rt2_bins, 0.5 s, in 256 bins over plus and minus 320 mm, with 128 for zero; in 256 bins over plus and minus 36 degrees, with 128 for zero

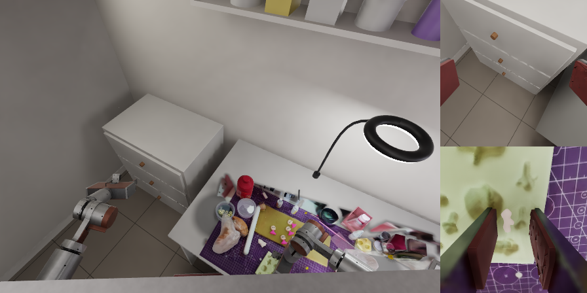R 241 -263 24, 0 -1 -100, 79 -61 0, 23. L 549 416 236, 72 0 -69, -1 -100 -1, 84. Base. Camera 63 -2 1053, 64 -1 -77, -2 -100 -1

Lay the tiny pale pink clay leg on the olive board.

0 128 128 128 129 128 128 255 128 128 128 128 128 128 0 128 128 128
